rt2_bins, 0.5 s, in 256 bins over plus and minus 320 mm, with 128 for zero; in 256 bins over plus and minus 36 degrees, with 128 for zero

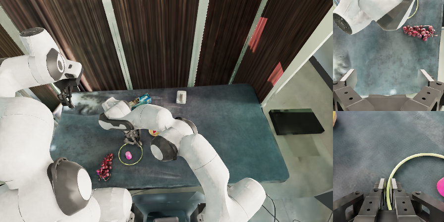R 397 177 22, -45 -50 -74, -76 65 3, 9. L 417 412 443, 0 0 -100, -100 -2 0, 85. Camera -113 -12 1111, 57 1 -82, 2 -100 -1

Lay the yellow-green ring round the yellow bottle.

0 128 128 139 128 128 128 255 128 128 128 128 128 128 0
